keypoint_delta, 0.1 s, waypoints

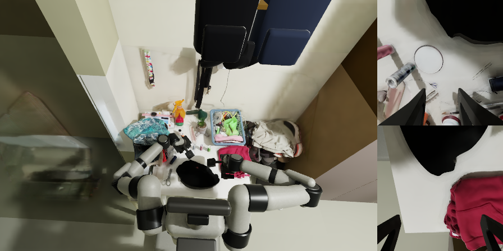R 232 1067 436, 0 100 -1, 4 1 100, 89. L 10 1140 601, 23 97 8, -81 24 -53, 35. Camera 1215, 2 82 57, 100 -3 0

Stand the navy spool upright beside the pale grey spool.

L502500495482501506496502502
